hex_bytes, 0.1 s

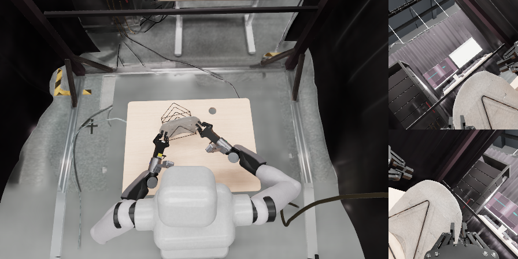R 34 1182 463, -74 -11 66, 57 -63 53, 14. L -151 1181 410, 25 -16 96, 78 62 -10, 13. Camera 1379, 1 94 34, 100 -1 0

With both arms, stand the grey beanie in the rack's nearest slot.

8048037F3800800800CF28077FE7F5800800800D22
